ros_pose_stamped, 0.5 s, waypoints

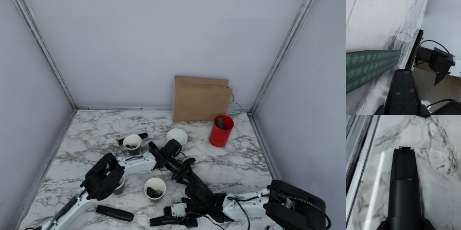R 110 -55 22, -10 72 -69, 99 14 1, 35. L 254 -143 41, -56 -78 -27, 4 -35 94, 35. Camera -88 -29 853, 68 -2 -73, -1 -100 2
right_pose: {position: {x: 0.1098, y: -0.0545, z: 0.0221}, orientation: {x: -0.601, y: -0.695, z: -0.261, w: 0.297}}
right_gripper: {position: 0.0345}
left_pose: {position: {x: 0.2536, y: -0.1428, z: 0.0410}, orientation: {x: 0.782, y: -0.152, z: -0.251, w: 0.550}}
left_gripper: {position: 0.0349}

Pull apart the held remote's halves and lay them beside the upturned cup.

right_pose: {position: {x: 0.1126, y: -0.0586, z: 0.0158}, orientation: {x: -0.611, y: -0.691, z: -0.256, w: 0.289}}
right_gripper: {position: 0.0307}
left_pose: {position: {x: 0.2491, y: -0.1444, z: 0.0409}, orientation: {x: 0.782, y: -0.157, z: -0.254, w: 0.548}}
left_gripper: {position: 0.0000}
